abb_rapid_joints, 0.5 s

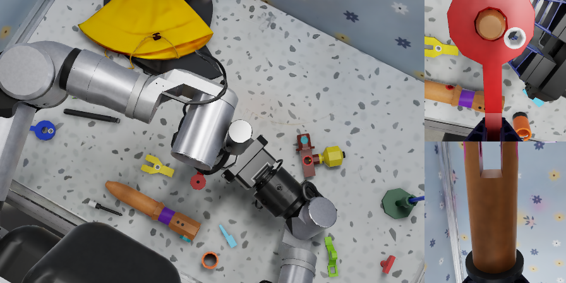R joints -26 -19 17 -59 -128 66 -24, 402 18 172, 26 96 0, -96 26 0, 22. L joints -102 36 -76 -94 99 85 -7, 328 -10 245, 0 0 -100, 25 -97 0, 12. Camera 191 -101 1317, 16 9 -98, 48 -87 0
T_ROB_R: MoveAbsJ [-26.4,-19.0,16.7,-58.7,-127.7,66.4,-24.0], vmax, fine, tool0;
T_ROB_R: g_MoveTo 21.8;
T_ROB_L: MoveAbsJ [-102.4,36.4,-76.4,-93.8,98.7,85.1,-6.8], vmax, fine, tool0;
T_ROB_L: g_MoveTo 11.9;

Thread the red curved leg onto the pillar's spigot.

T_ROB_R: g_MoveTo 0.0;
T_ROB_L: MoveAbsJ [-101.0,35.8,-77.3,-94.1,97.5,83.7,-7.0], vmax, fine, tool0;
T_ROB_L: g_MoveTo 0.0;
